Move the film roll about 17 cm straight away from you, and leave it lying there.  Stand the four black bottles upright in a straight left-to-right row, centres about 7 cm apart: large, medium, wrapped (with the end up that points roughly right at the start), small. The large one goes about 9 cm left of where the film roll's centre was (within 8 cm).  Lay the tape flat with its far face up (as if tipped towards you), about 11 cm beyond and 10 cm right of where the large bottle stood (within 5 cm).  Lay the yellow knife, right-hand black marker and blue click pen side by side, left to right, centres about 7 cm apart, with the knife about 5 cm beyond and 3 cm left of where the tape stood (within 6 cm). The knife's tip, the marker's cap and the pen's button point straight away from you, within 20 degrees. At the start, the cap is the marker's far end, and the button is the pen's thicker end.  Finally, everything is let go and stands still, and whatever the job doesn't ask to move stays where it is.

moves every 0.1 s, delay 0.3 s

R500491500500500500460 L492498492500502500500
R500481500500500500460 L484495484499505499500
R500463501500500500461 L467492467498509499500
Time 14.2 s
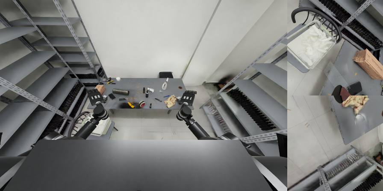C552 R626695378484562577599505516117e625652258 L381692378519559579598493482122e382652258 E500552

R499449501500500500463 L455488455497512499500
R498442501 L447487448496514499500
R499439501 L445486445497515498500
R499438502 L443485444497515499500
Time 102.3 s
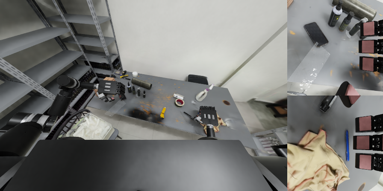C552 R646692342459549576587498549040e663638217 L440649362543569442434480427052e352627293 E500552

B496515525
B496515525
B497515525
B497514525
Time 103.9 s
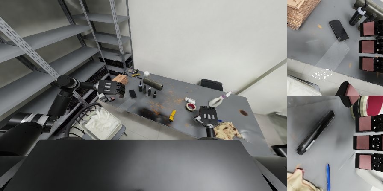C553 R647693337459549577588498548040e663639211 L441650358542569442434480428052e353628290 E500552

R506513498
R511524497499499500500
R515533496
R514532497
R510529498499499499500
R505519499
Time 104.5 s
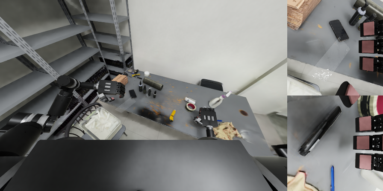C553 R651701336458549576587499549040e663639212 L441650358542569442434480428052e353628290 E500552

R502510500
R500505500
hold
hold
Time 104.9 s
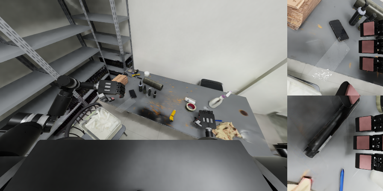C553 R654711335458550575587499549040e662641215 L441650358542569442434480428052e353628290 E500552

hold
R500501500
R500502500
R500502500
R500502500
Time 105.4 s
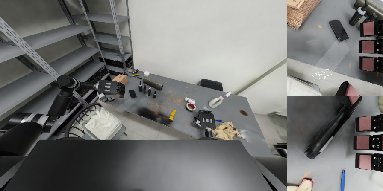C553 R654712335458550575587499549040e661642216 L441650358542569442434480428052e353628290 E500552

R500503500
R500503500
R500502500
R500502500
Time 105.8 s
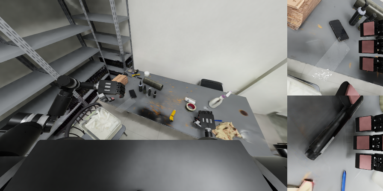C553 R654713335458550575587499549040e661642216 L441650358542569442434480428052e353628290 E500552

R500500500
R500500500
hold
hold
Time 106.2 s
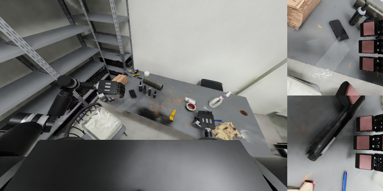C553 R654713335458550575587499549040e661642216 L441650358542569442434480428052e353628290 E500552

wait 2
R500501500500500500475
R501501501500500500475
hold
R501501501
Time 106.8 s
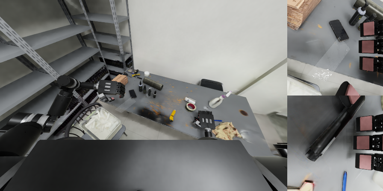C553 R654713335458550575587499549015e661642217 L441650358542569442434480428052e353628290 E500552

hold
hold
hold
hold
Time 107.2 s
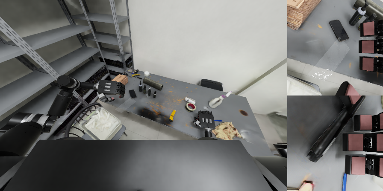C553 R655714335458550575587499549014e661642217 L441650358542569442434480428052e353628290 E500552

R493493501500505501500
R486486502500509503500
R472478504498517507500
R462472506497525509500
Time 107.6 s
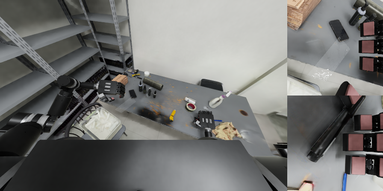C553 R654713335459551576588499548014e659643217 L441650358542569442434480428052e353628290 E500552

R452481508498529512500
R449493508497531513500
R446501510497532513500
R445505511497532512500
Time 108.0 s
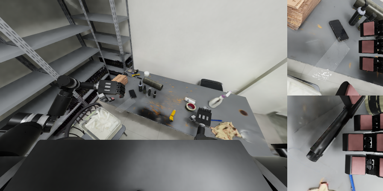C553 R640704337484551584599509513014e636651221 L441650358542569441434480428052e353628290 E500552

R446508511496531512500
R449510511496531511500
R460512510497524509500
R468514508498517507500
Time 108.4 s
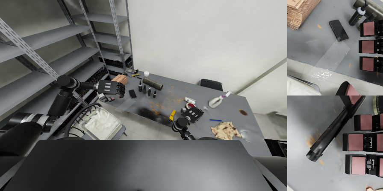C553 R622705339512555583592524470014e603655240 L441650358542569442434480428052e353628289 E500552

R483512504499510503500
R492507503499503501500
R497504501
hold
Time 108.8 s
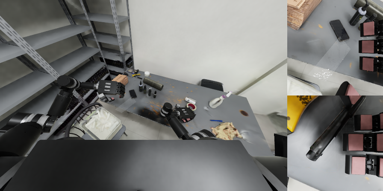C552 R608707345532560573574533441014e583641268 L443645361542569442434479428052e354624293 E500552

hold
hold
R500500500500500500522
R499500500500500500522
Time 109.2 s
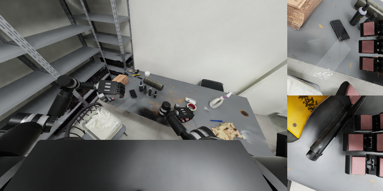C552 R607708346532561572573533440014e581638272 L443645361542569441434479428052e354624293 E500552

R498499501500500500507
R498499501
R498499501
hold
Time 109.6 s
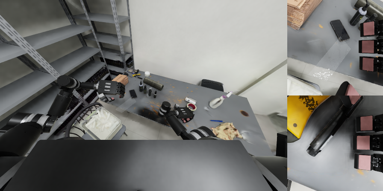C552 R607708346532561572573533440036e581638272 L443645361542569441434480428052e354624293 E500552

hold
Re503500504
Re503500504
hold
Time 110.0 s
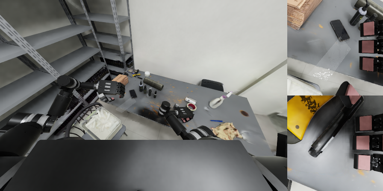C552 R606708346532561572573533440036e581638272 L443645361542569441434479428052e354624293 E500552

hold
hold
hold
hold
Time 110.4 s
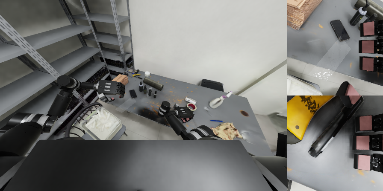C552 R606708346532561572573533440036e581638273 L443645361542569441434479428052e354624293 E500552

hold
R509495500500496500500
R518490500501493500500
R536482497502487502500
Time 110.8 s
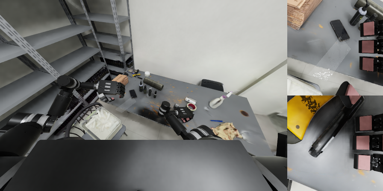C552 R606708346532561572573533440036e583639271 L443645361542569441434479428052e354624293 E500552

R549475497502480503500
R560478495504477503500
R564482495504476503500
R568489494504475502500
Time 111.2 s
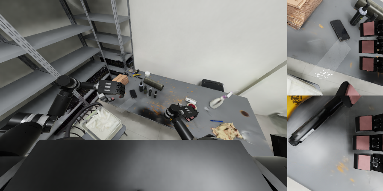C552 R617702346514561578583536457036e597649253 L441647360542569441434480428052e352625292 E500552

R570496494503474502500
R573498494502473502500
R574498495503473502500
R574499494503474502500
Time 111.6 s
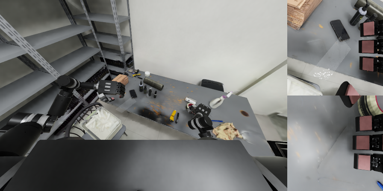C552 R640697345484556581591541490036e629650231 L441647360542569441434480428052e352625292 E500552

R574500494502474501500
R570500494502474501500
R564499496502477501500
R540502496500488500500
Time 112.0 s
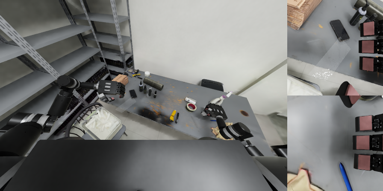C552 R672697344445549567582546534036e669630216 L441647360542569441434480428052e352625292 E500552

R523502497500494501500
R521500499501491501500
R515499501501495501500
R505499502
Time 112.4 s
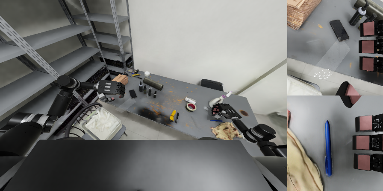C552 R692695344430548554572546552036e679621217 L443645361542569441434480428052e354624293 E500552

hold
hold
hold
R499504497500500500475
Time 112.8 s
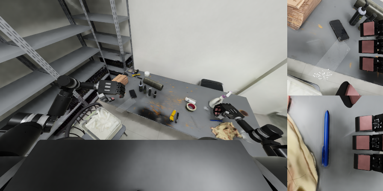C552 R697695344427546550568546557036e678623220 L443645361542569441434480428052e354624293 E500552

R499508494500500500475
R499517488
R498523484
R497524485
R498524488
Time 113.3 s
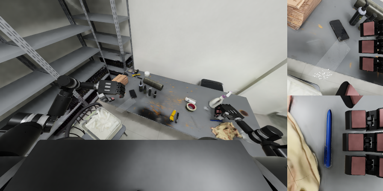C552 R697699341427547550568546557010e676624219 L443645361542569441434480428052e354624293 E500552

R499517494
R499510499
R500505500
hold
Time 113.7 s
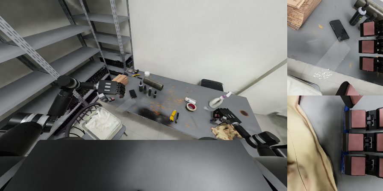C552 R696707336427547550568546557010e671628219 L443645361542569441434480428052e354624293 E500552

hold
hold
R500501500
R500502500
